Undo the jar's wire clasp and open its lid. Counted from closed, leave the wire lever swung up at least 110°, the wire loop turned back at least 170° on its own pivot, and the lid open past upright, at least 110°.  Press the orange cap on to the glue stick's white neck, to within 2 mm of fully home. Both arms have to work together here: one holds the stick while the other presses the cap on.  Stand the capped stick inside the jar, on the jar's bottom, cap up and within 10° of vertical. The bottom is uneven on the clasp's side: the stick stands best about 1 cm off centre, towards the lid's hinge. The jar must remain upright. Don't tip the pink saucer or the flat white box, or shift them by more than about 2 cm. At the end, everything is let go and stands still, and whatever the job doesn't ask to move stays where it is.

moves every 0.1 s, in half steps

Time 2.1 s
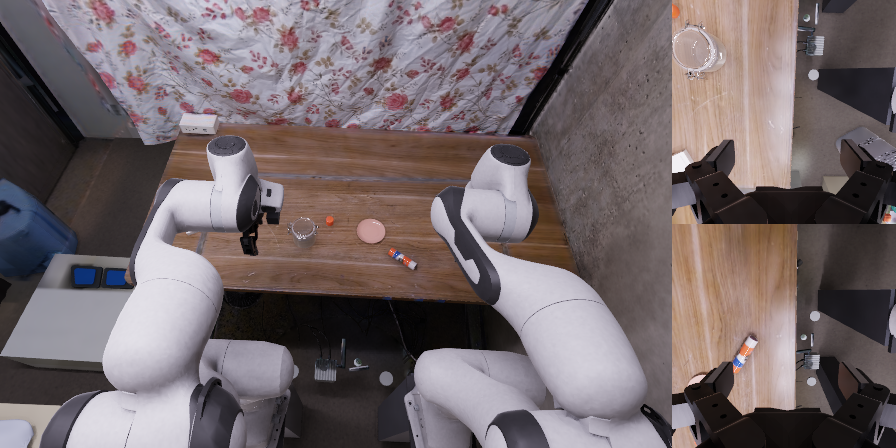C558 R579712367500600498493498400085e572627250 L452714372500600499499499400085e447626255

R480512511499500504500 L499510515499502492465
R458522520501500510500 L498522530499502485465
R435536533501500515500 L495534548497504478465
R417550541500500519500 L497546560494504470480
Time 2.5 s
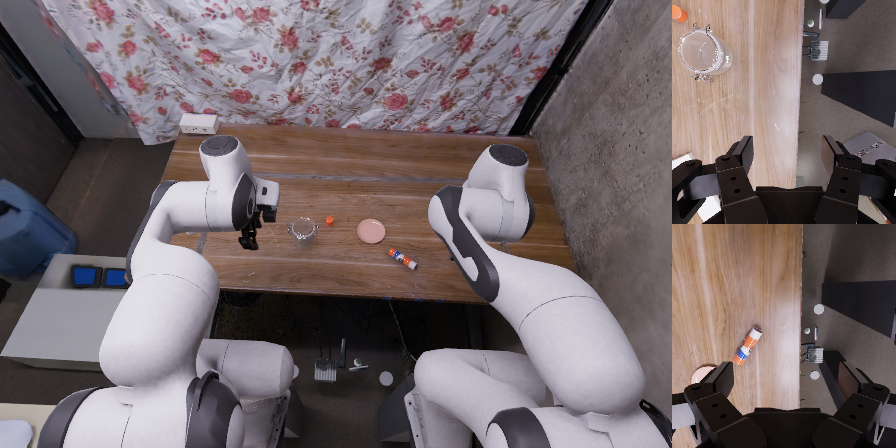C558 R575713369496600500494500400085e573626251 L451716375505600500498500400053e447625258

R409560543498500520500 L500552568492506469494
R429552534497500516500 L503542558492504475500
R431552534497502516500 L503542560492506475500
R427550535498504518500 L505542564493506473500
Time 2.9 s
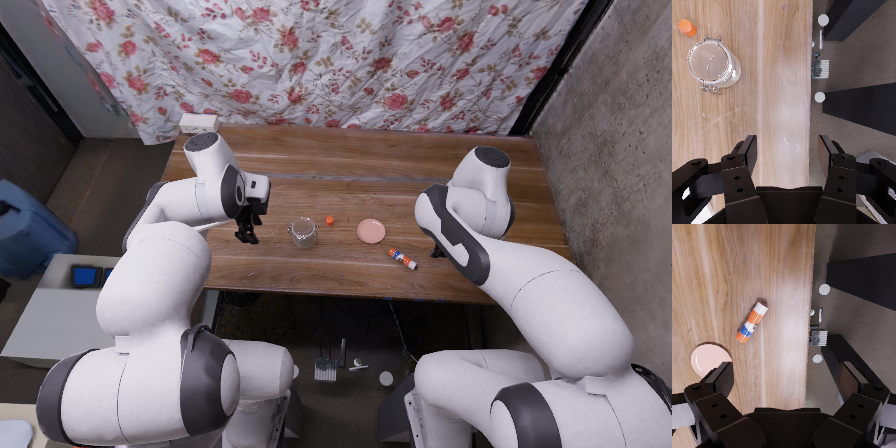C558 R565719375488599500495499400085e575623259 L450721382518598497496498400050e445621270

R417550541498504520500 L504544568494506470500
R431542532499502515500 L500538557494504477500
R429544534499502515500 L499540559494504477500
R424546538499502517500 L500542563495506474500
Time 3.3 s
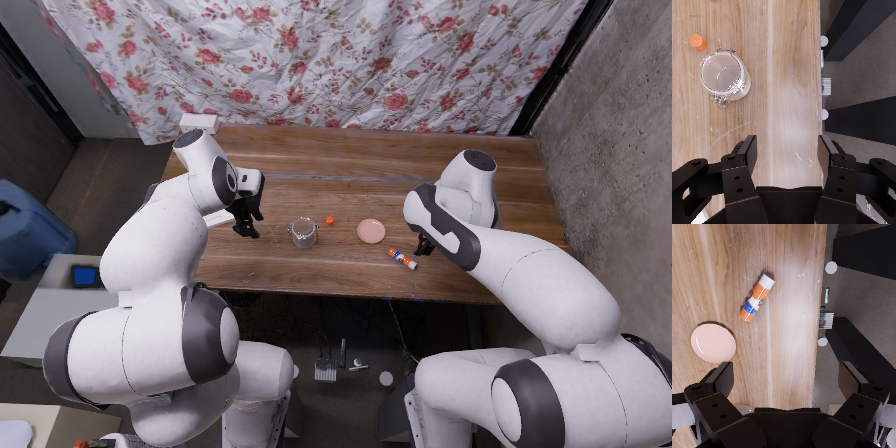C558 R555725379480598501493500400085e575621266 L450726389530595495494497400050e443619282

R415548543498502520500 L501544571497506472500
R432542536499500515500 L499540559497504478500
R431544538499498515500 L497544560495504479500
R426544544499496517500 L500544561494506475500
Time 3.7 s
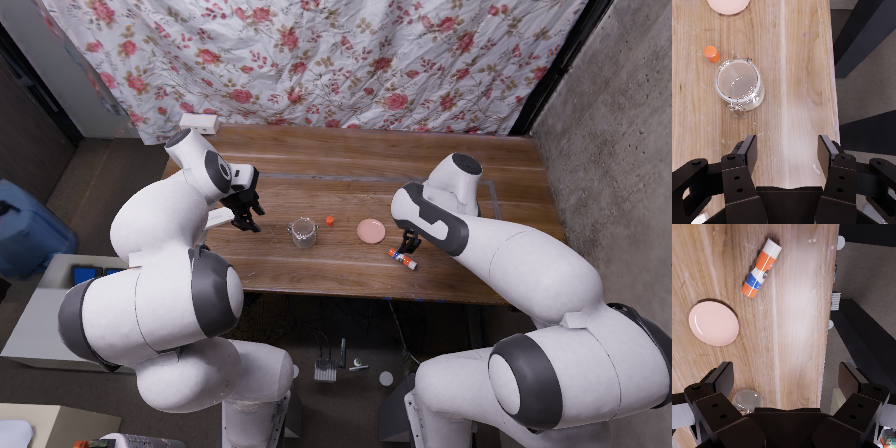C558 R545730383472596502492500400085e575619275 L449731397540591494493497400050e443619295

R417548547500496519500 L499544566494508470500
R433542539499496515500 L498538556494506477500
R432546542499498515500 L495542559494506477500
R428548543499498517500 L498544562494506475500
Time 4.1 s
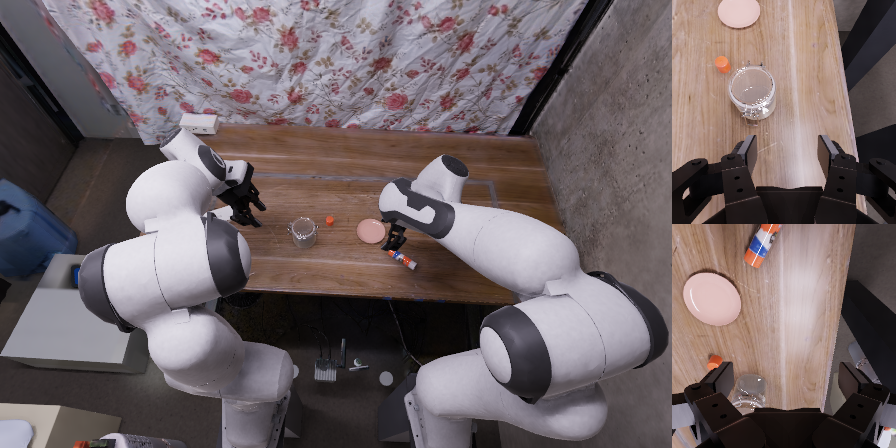C558 R535735388465594502492499400085e574619285 L449735404551586492490496401050e444621308

R419550548500498519500 L497544566494506470500
R433544539501498515500 L493540555496506476500
R432546542501498515500 L491546554496506476500
R427548546501498515500 L493550549495506474500
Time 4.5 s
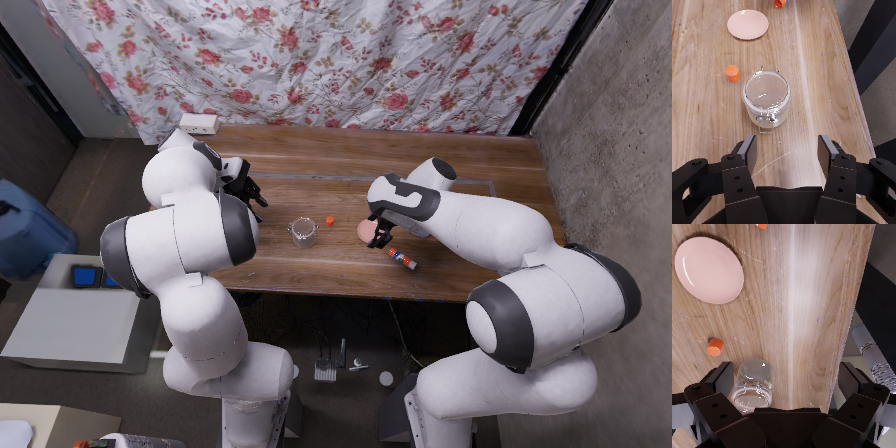C558 R526740393457590502492499400085e571619295 L449740411560579489488496401050e445626322

R419550548501498516500 L498552549496506470500
R434544541503498514500 L497544541498504475500
R432548542503498514500 L500552536498504475500
R429552545503498514500 L506558530499504473500
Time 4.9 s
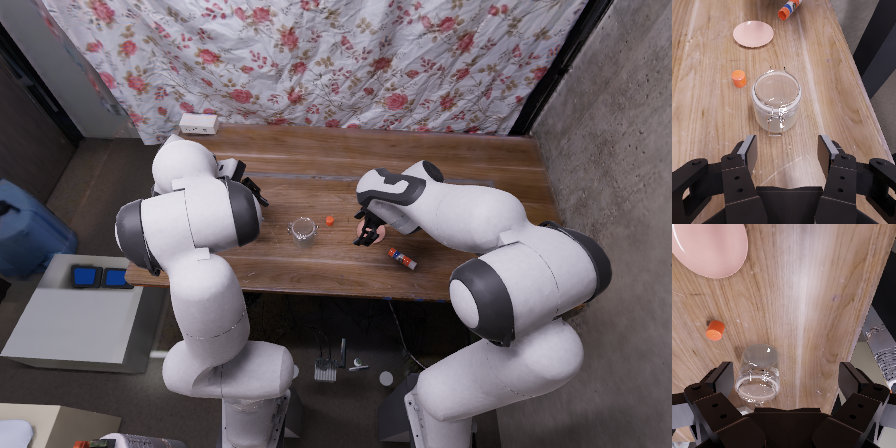C558 R516745398450587503492499400085e567622304 L449747415568572487486496401050e444631333

R419554548501498516500 L513562525498504469500
R434546541503498514500 L510552522500504475500
R432550542503498514500 L510558518499502473500
R434548543503498514500 L511556515500502475500
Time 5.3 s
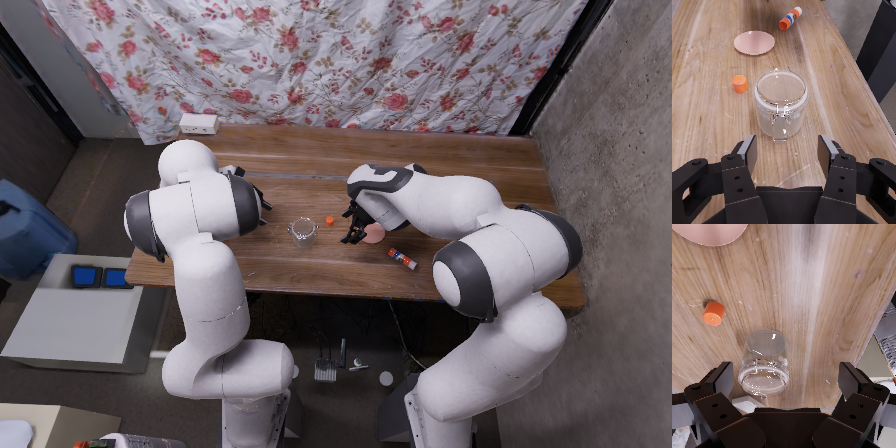C558 R507751403444582503493499400085e563625314 L450754416576563485484497401050e442638341

R436544541503500514500 L512554511500502475500
R439542539504500511500 L511550509501502477500
R450536532503500509500 L510542509501502478500
R458532527503500508500 L508534512502502480500
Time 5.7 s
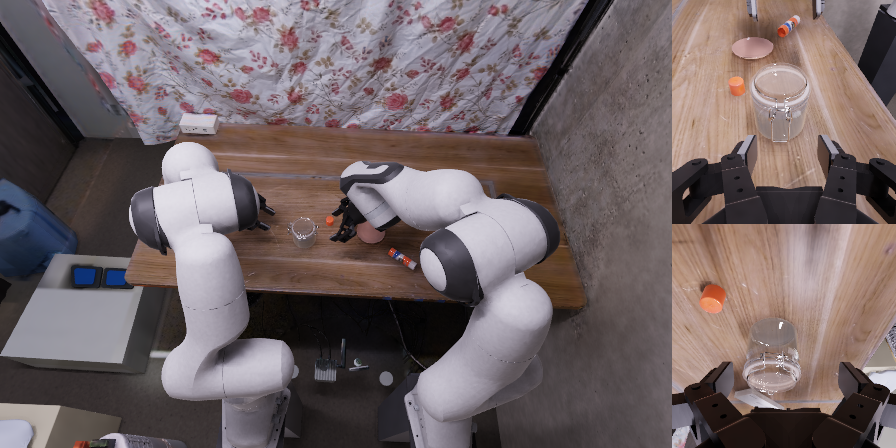C558 R499755407439579503493498400085e560629321 L452761416581556484482497402050e439643347

R465526522502500506500 L506528513501500483500
R471522520 L506524513501500485500
R473520520504500505500 L506522511502500487500
R474520517504500505500 L505520509502500487500
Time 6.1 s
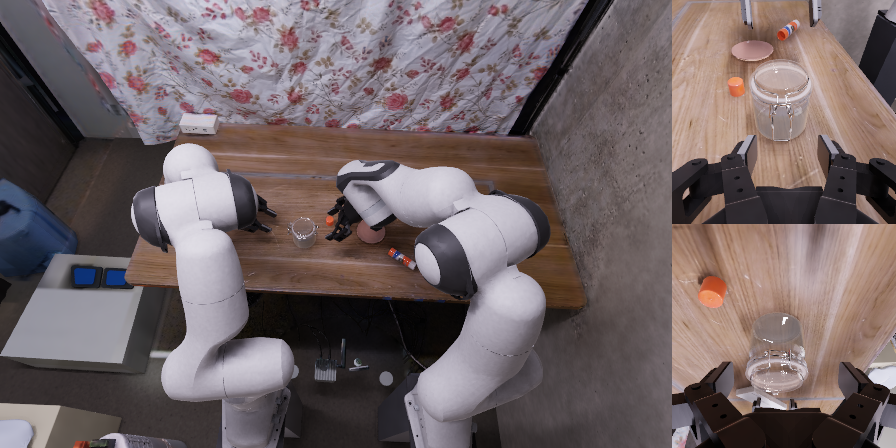C558 R496757409437577503493498400085e559631324 L453764416583553483482498402050e438647350

R474522517504500505500 L505520509502500487500
R475522515 L505520509502500487500
R477520514 L505518509502500487500
R483518512 L503514509502500489500
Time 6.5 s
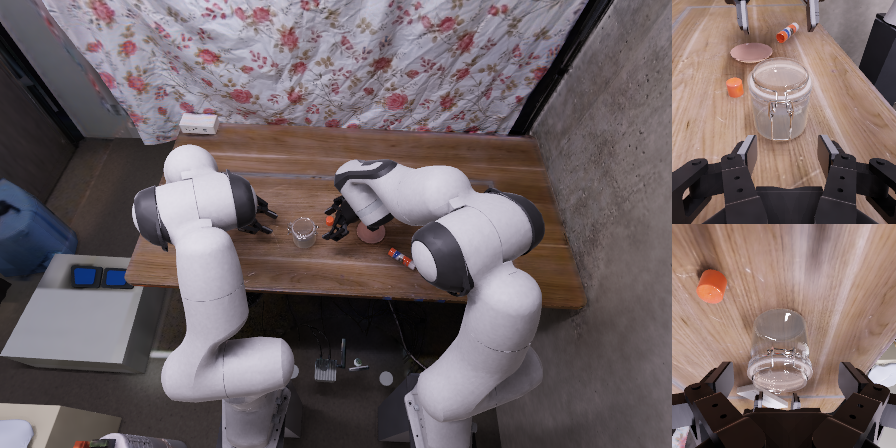C558 R494758410436577503493498400085e558632326 L453766416585550483481498402050e437649352

R487514511 L503510509503498491500
R490512508 L501508510502498493500
R492512507 L503506509502498493500
R492512507 L503504509502498493500
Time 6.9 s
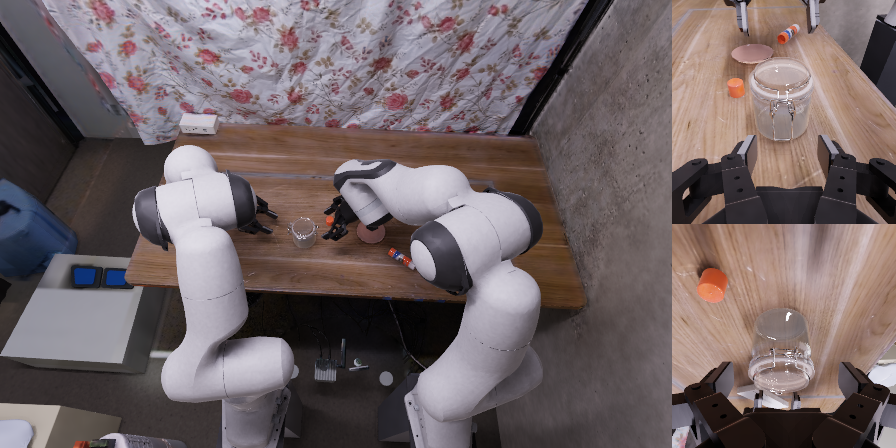C558 R493758411436576504493499400085e558632327 L453766417586549483482499402050e436650353

R492512507 L503506508502500493500
R493512504 L499506504
R492508503 L499506503
R496504501
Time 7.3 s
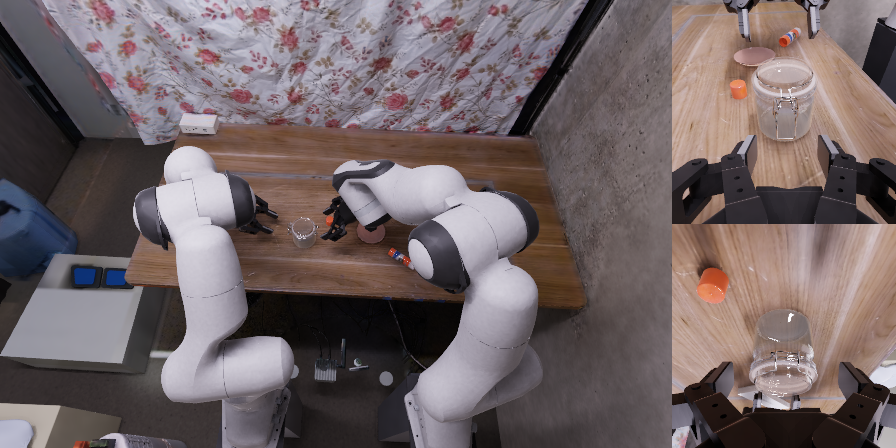C558 R492760411436576504493499400085e557633328 L453768417587546483482500402050e436652354

hold
L502496499
R503496501 L502494499
L501496497
L501496497
L501496497
L501496497
L501496497
L501496497
L501496497
L501496497
L501496497
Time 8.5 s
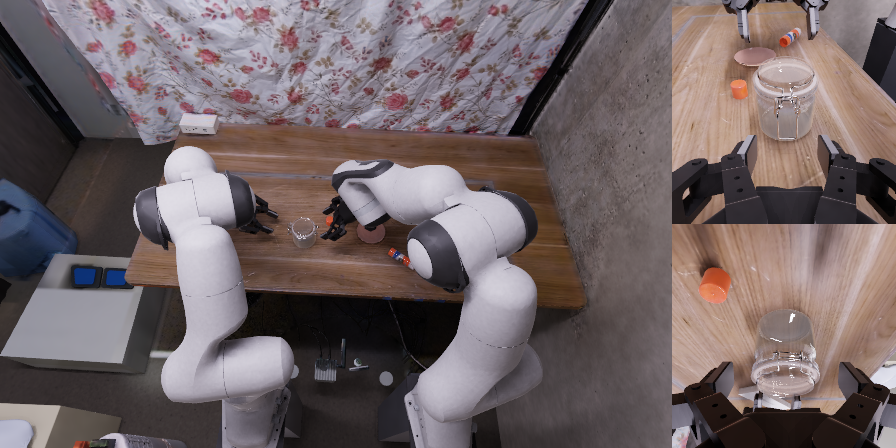C558 R492760412436576505493500400085e557633328 L453767418587546483481500402050e436652354

L501496497
L501498497
L501498496
L501500496
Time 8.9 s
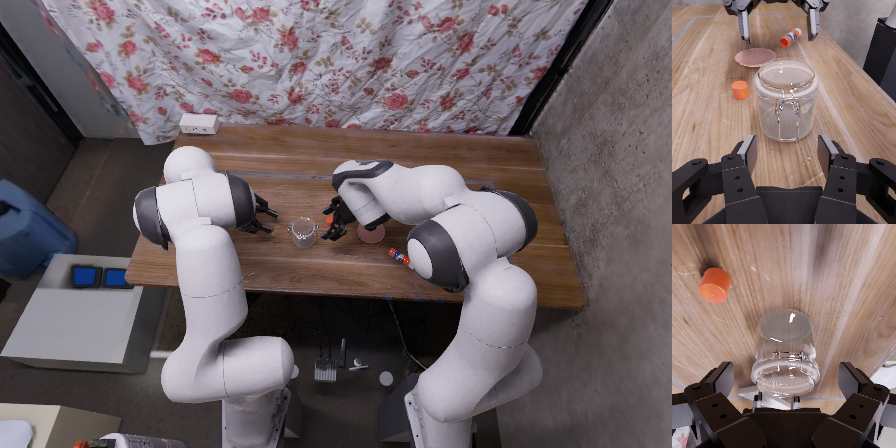C558 R492760412436576505493500400085e557633328 L453767418587546484481500402050e436652354

L501502496
hold
hold
hold
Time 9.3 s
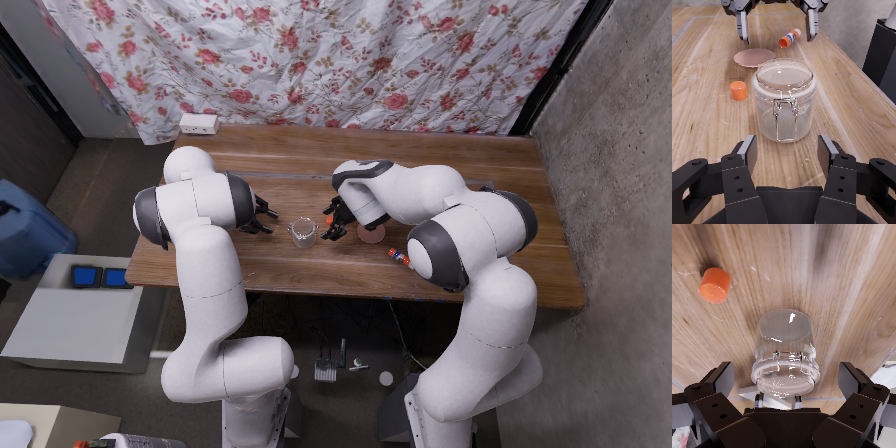C558 R492760412436576505493500400085e557633328 L453767417587546483481500402050e436652354

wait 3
R501500496
R501500496
R501502496
R478514499499498503500 L514518497501496502500
R456526502 L527534493501494502500
R439536506500496500500 L539542491500492500500
R424546513 L548542492500492500500
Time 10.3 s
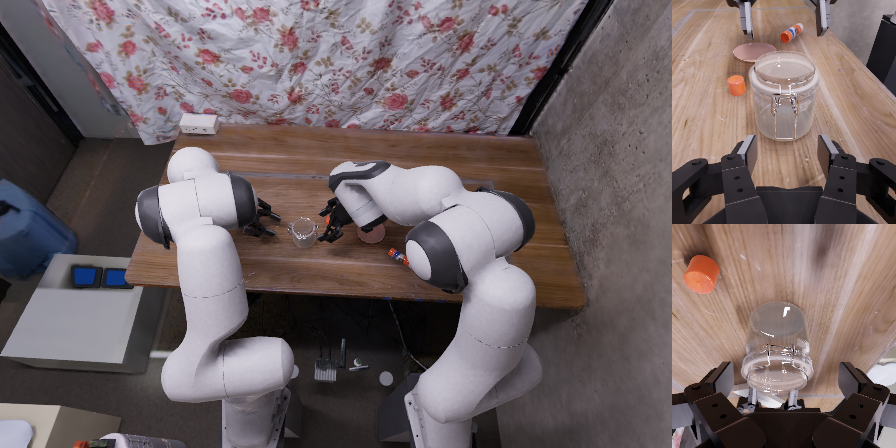C558 R488760409435576503495499400085e556634328 L457771416587547485484499401050e437651354

R424546524 L547538495
R427544529 L543532496
R434538531 L540528499
R439530531 L538526500
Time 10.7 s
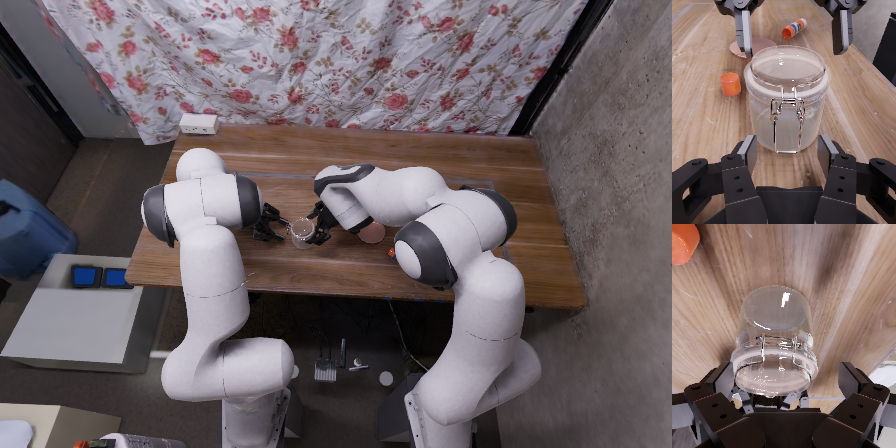C558 R479764409435576502498500400085e552637331 L463775414587548485485497401050e439652354

R455524530500506500500 L524520502505500496500
R468520525498508501500 L514514504505500496500
R480520523497508499460 L504510507505500496500
R487520523497508499460 L501510508505498496500
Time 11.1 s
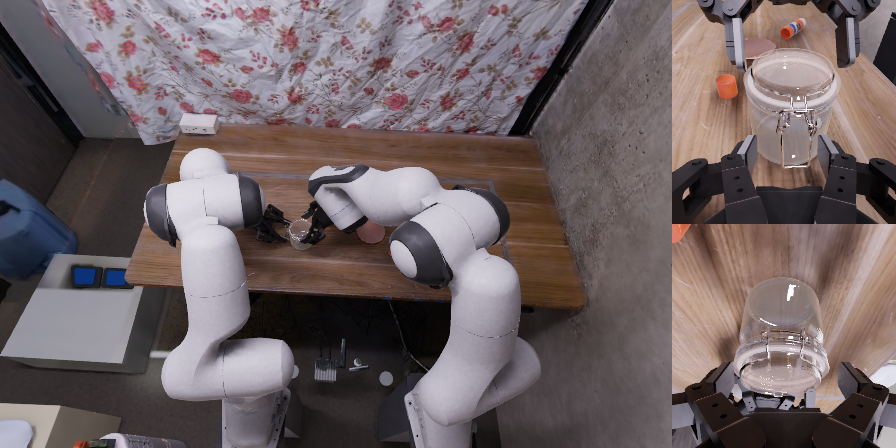C558 R476764411435576502498501400078e550639333 L466776414587548485485497401050e440652354

R489518523497508499460 L501510508505498496460
R487524513496506499460 L503510508505498496460
R489522510496504499460 L503510508505498496460
R485522505496504499460 L508508506503500497464
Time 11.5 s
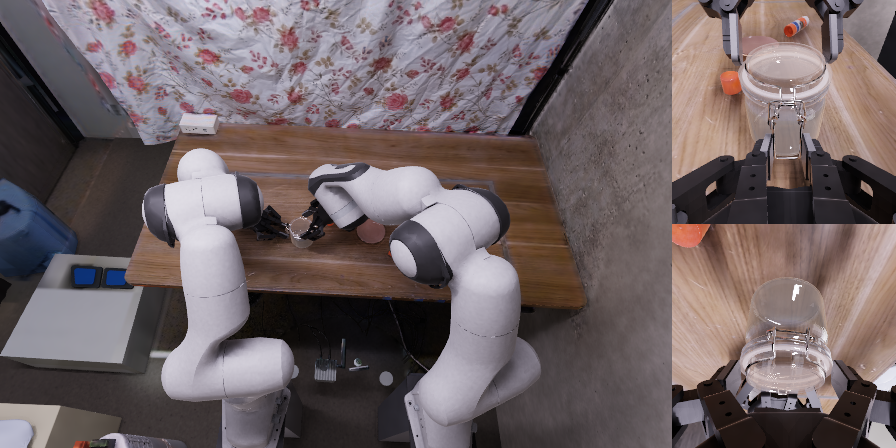C558 R476764413435576504496502400073e550639333 L464776414587548487486499401022e439651354

R484524501 L516508503501502497478
R484524501 L516508503501502497478
R484524501 L512508504503502509478
R484524501 L508508506505502521490
R484524501 L502506506508502537490
